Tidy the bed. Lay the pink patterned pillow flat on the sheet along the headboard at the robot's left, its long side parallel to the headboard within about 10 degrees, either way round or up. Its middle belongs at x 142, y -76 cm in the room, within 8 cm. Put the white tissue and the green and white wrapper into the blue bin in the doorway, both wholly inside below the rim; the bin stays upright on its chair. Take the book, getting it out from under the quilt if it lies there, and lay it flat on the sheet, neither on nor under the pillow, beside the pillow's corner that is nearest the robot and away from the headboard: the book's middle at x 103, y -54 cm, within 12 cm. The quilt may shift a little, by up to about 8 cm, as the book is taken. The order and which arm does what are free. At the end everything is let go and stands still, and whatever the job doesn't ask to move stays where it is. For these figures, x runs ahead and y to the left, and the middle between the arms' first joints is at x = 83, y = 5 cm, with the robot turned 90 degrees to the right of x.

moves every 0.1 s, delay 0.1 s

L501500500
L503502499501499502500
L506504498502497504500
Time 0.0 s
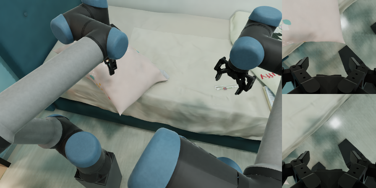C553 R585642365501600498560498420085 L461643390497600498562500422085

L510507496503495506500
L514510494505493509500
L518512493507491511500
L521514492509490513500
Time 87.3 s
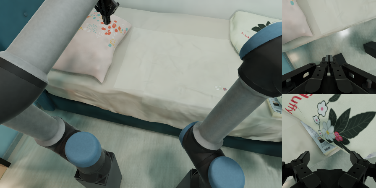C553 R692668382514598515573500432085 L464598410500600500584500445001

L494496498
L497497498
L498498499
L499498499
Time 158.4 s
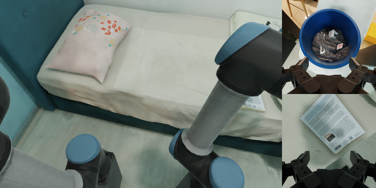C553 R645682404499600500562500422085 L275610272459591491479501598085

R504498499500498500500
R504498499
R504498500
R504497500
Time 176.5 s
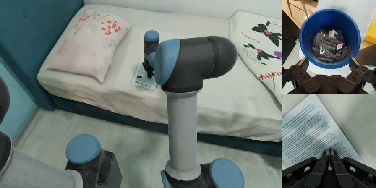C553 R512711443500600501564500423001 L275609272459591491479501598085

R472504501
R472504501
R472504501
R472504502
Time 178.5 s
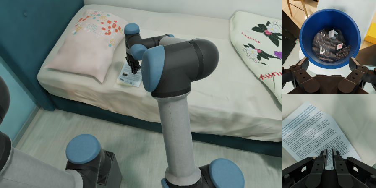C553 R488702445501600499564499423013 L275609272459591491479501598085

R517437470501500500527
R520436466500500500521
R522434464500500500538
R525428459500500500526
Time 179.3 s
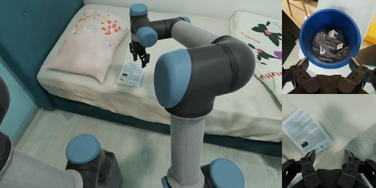C553 R498670430501600500564500424067 L275609272459591491479501598085

R518452472500500500512
R512466480500500500506
R508478486500500500506
R505488492
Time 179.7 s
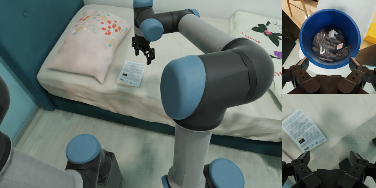C553 R502659424501600500565500424084 L275609272459591491479501598085

R503494495
R500500500
R500500500
hold
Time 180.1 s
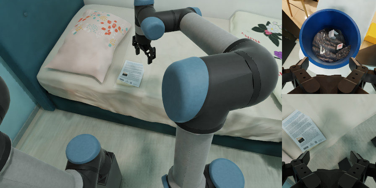C553 R502657423501600500565500424085 L275609272459591491479501598085

hold
hold
hold
hold
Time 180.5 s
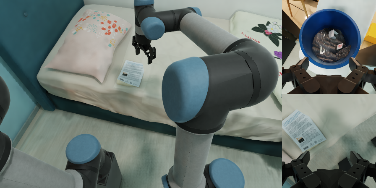C553 R502657423501600500565500424085 L275609272459591491479501598085

hold
hold
hold
hold
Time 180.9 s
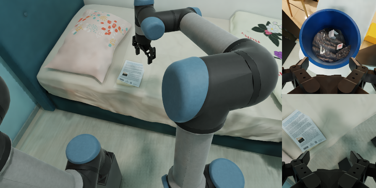C553 R502658423501600500565500424085 L275609272459591491479501598085

hold
hold
hold
hold
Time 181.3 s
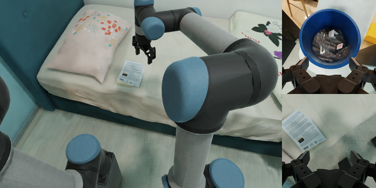C553 R502658423501600500565500424085 L275609272459591491479501598085

done
